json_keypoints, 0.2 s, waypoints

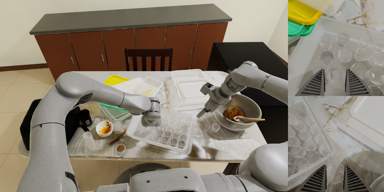R 552 -334 115, 28 19 -94, 58 -82 0, 41. L 545 -39 64, 43 -4 -90, -9 -100 0, 51. Camera -112 41 914, 73 -5 -68, -9 -100 -3
{"right": {"points": [518.7, -356.9, 227.6, 534.3, -308.7, 114.5, 569.7, -358.7, 114.7]}, "left": {"points": [493.1, -33.8, 172.3, 541.9, -74.2, 64.3, 548.3, -3.1, 64.2]}}

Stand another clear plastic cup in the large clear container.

{"right": {"points": [518.7, -356.9, 227.6, 534.4, -308.8, 114.6, 569.7, -358.6, 114.8]}, "left": {"points": [488.0, -18.7, 201.0, 534.6, -63.2, 92.7, 543.5, 13.4, 92.5]}}
